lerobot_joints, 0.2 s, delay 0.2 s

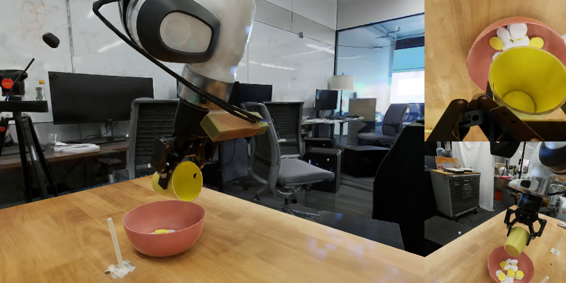R joints -32 21 34 -124 17 137 -110, 544 83 147, -6 40 -92, -99 -13 1, 72. Camera 270 -352 296, 63 76 -14, 77 -64 -2
{"j1.pos": -32.0, "j2.pos": 21.3, "j3.pos": 33.5, "j4.pos": -124.3, "j5.pos": 16.8, "j6.pos": 137.2, "j7.pos": -110.2, "grip.pos": 82}

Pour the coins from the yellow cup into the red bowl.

{"j1.pos": -14.6, "j2.pos": 14.9, "j3.pos": 16.2, "j4.pos": -127.4, "j5.pos": -27.8, "j6.pos": 139.2, "j7.pos": -72.7, "grip.pos": 37}
